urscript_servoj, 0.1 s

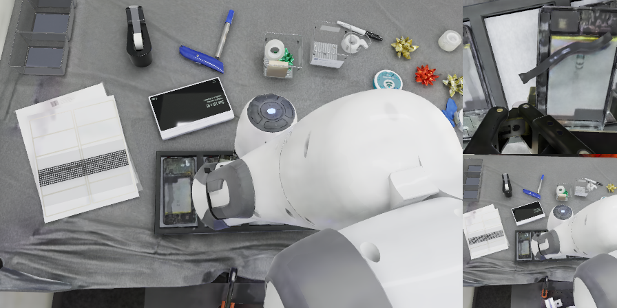R joints 19 14 -6 -153 2 167 19, 401 87 68, -1 -1 -100, 17 99 -1, 76. Camera 154 182 899, 35 -7 -93, -1 -100 7
servoj([0.3323, 0.2474, -0.1033, -2.6703, 0.0419, 2.9176, 0.3359])
rq_move(35)

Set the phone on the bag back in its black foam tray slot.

servoj([0.2250, 0.2107, -0.0826, -2.7087, 0.0401, 2.9276, 0.1251])
rq_move(150)
